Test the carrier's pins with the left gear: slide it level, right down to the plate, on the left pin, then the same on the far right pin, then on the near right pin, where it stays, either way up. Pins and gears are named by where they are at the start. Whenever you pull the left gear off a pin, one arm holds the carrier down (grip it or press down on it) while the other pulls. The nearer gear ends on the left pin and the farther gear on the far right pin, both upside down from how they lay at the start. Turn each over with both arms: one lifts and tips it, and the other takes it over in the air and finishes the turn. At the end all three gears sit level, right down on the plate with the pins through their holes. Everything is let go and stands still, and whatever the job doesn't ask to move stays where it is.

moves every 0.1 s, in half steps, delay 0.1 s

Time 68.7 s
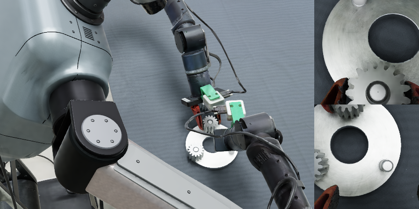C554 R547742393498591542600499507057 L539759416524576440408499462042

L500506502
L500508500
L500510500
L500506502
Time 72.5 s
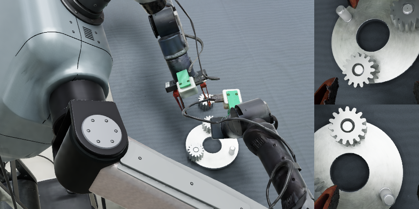C554 R546743403498591542600499507057 L529744419538576447408534483057

R495502529502498502500 L477500496506508489500
R495504531 L478500500510510484500
R494504536 L471500495510512484500
R493502532 L473500496508508488500
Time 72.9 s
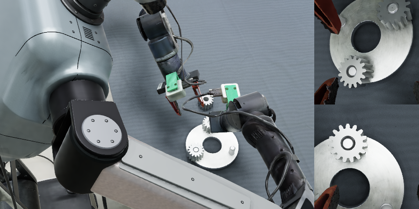C554 R545744409497591542600500508057 L524744418542575449411545493057

R493502532 L475500496508508488500
R493504532 L476498492508510487500
R492504536 L474500490508510485500
R492504534 L476500492508510487500
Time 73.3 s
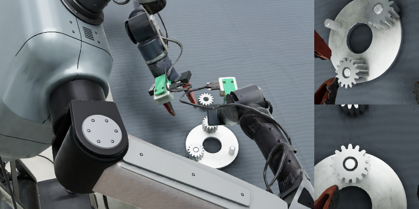C554 R545745413497591542600500508057 L521743418547573451416554501057

R489504532 L476500490506510489500
R489504532 L480498489508510487500
R488504535 L478500490508510487500
R488502535 L478498490506510487500
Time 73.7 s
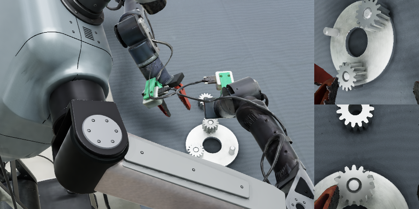C554 R543745419497591542600500508057 L517743416551572452422562510057

R490502524 L485498492503504491500
R491502522 L487500494503504493500
R491502522 L489500494507506491500
R490502526 L487500494507506491500
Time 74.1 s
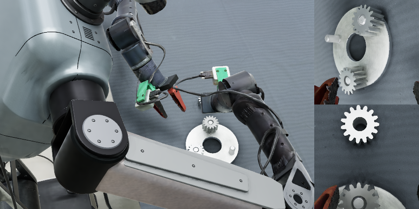C554 R542746423497591542600500508057 L515743416554570453427567516057

R488502526 L487498492505506491500
R490504524 L489498494503506491500
R489502520 L489500494503506493500
R492502515 L491500495503504495500
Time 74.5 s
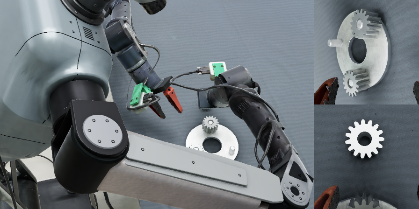C554 R540746426497590543600500508057 L514743415556568453433571522057

R494502513 L493498495501504496500
R494502513 L495498495501504496500
R494502513 L493500497503502495500
R494502513 L493498497503502495500
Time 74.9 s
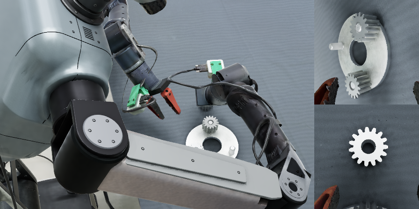C554 R539747428497590543600500508057 L513743414557567453436573525057

R494502513 L493498495502504498500
R494502511 L495498495501504496500
R494500511 L495498497
R496500511500502498500 L495500495502502498500
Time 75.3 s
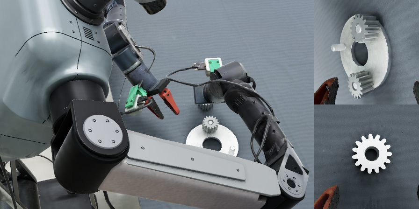C554 R538747430497590543600500508057 L512743414558566453438573527057

R496502511 L495498497
R494502511 L495498495501502496500
R494502511 L495498497
R496500511 L495500495502502498500
